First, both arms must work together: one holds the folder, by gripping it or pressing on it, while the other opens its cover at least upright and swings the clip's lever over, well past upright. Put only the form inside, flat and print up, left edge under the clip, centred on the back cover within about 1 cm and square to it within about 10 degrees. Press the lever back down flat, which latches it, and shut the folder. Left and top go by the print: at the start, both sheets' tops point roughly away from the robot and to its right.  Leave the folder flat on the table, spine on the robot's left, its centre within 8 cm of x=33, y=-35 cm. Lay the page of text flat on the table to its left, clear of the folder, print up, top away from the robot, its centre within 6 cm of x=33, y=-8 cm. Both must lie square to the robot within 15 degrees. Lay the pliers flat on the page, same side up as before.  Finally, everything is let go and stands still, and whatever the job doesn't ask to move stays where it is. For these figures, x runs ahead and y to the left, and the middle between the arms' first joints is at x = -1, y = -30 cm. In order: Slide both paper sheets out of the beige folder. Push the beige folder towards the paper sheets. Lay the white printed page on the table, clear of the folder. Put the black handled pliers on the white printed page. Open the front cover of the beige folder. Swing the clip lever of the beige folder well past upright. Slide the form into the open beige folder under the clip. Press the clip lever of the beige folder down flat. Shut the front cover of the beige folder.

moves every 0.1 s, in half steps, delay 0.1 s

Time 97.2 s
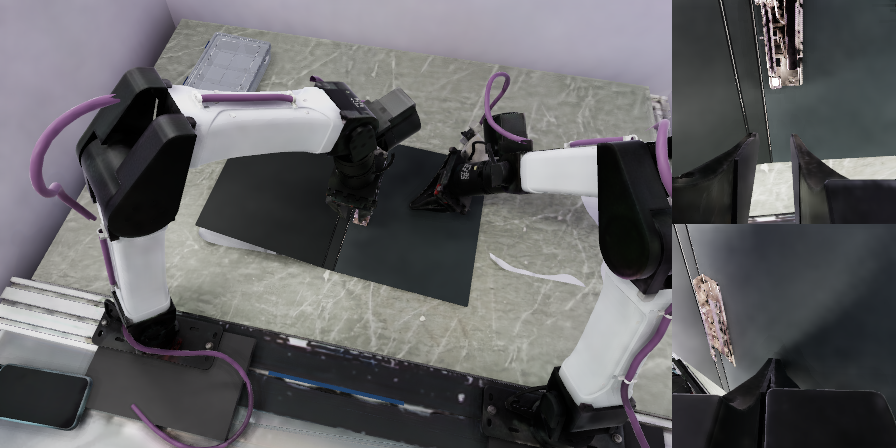C562 R535679356437570534567571479000 L507667342509597522595498469025

R512508507 L521508538522490499500
R512510507 L523508538522490499500
R512512505 L521508538522490497500
R512512505 L521506536522492497500
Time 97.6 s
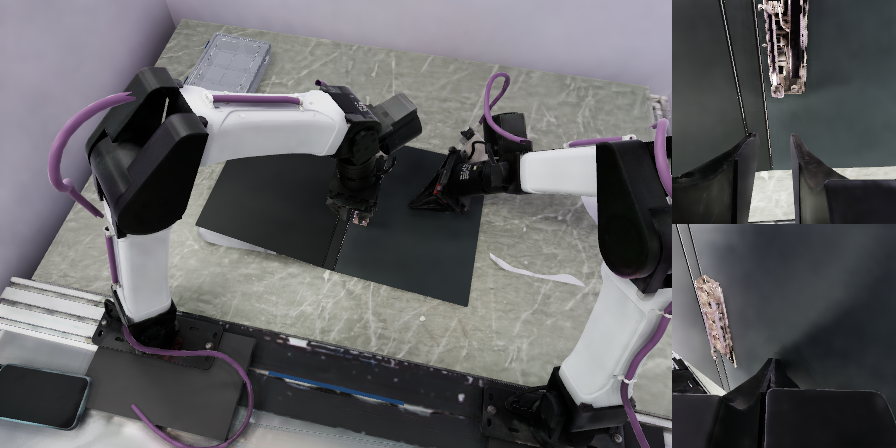C562 R535679356436569534567572480000 L507669343507597522595500470025

R514512505497504497500 L520500534524492496500
R514512505497504497500 L516498533522492497500
R515512503497504495500 L514498532522492499500
R515512503497504495500 L512496532520492499500
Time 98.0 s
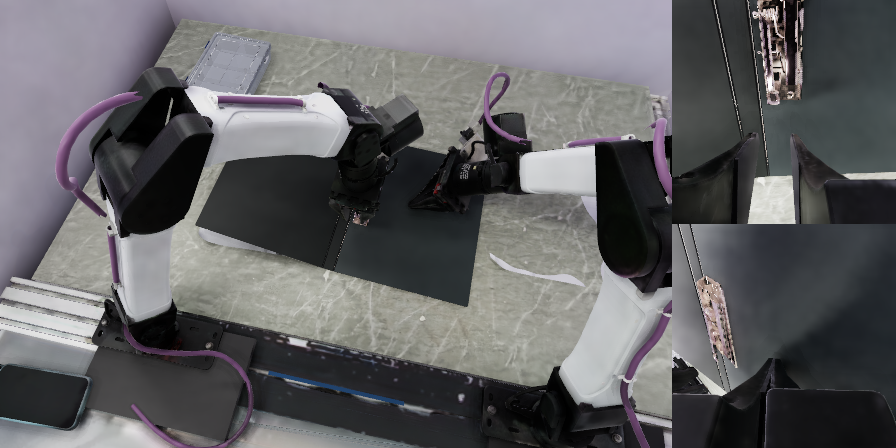C562 R534679356436569534567572480000 L508670344508597523595499470025

R515512503497506495500 L512496532520492499500
R515512503497506495500 L511496528518492500500
R515512503497506495500 L508496525514494499500
R515512503497504495500 L504496518510496500500
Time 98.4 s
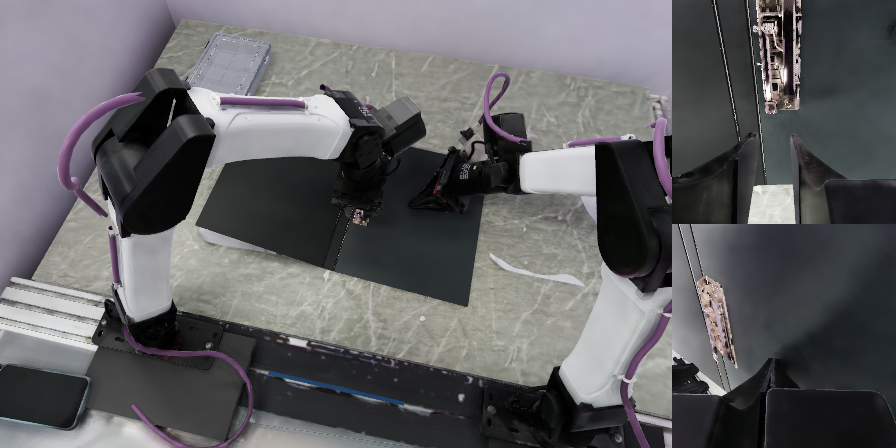C562 R534679356436569534567572480000 L509670346508596528596500472025

R515512503497506495500 L501496514508498500500
R515512503497506495500 L499496506
R515512503497506495500
R515512503497504495500
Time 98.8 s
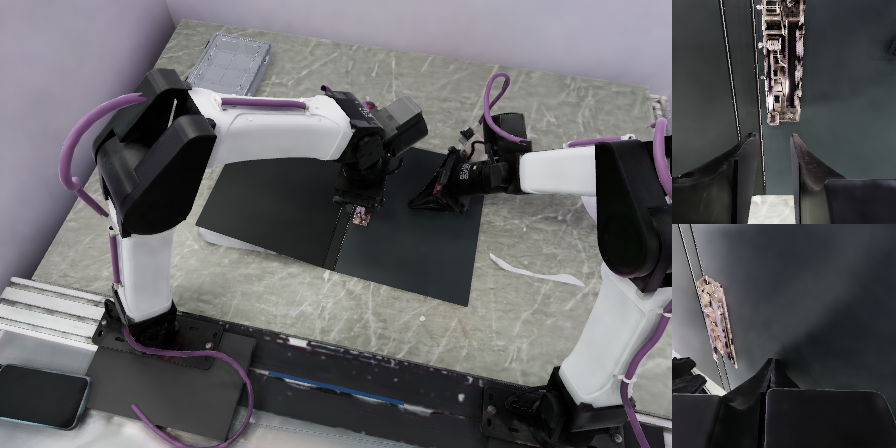C562 R534679356436569534567572480000 L509670348507594533596502474025

R515512503497506495500
R515512503497506495500
R515512503497506495500
R515512503497504495500 L500510498
R515512503497506495500 L498518499
R515512503497506495500 L498526500
R515512503497506495500 L498526499
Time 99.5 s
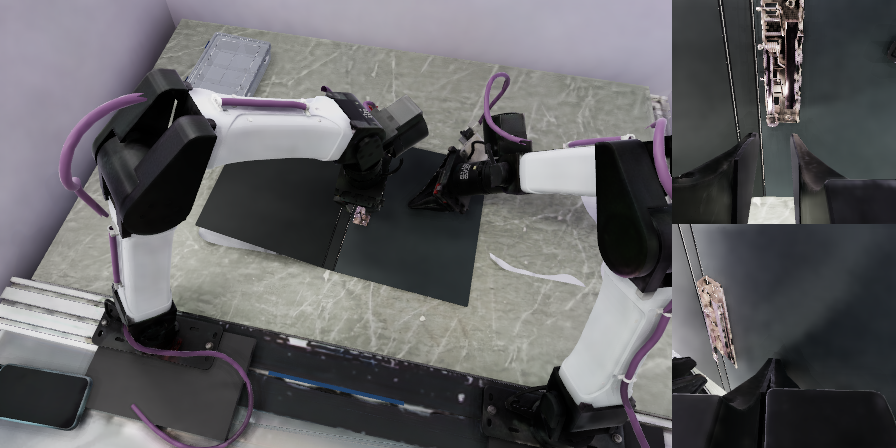C562 R534679356436569534567572480000 L510670348507594533596502474025

R515512503497506495500 L498526500
R515512503497504495500 L498526500
R515512503497504495500 L498528500
R515512503497506495500 L496530501
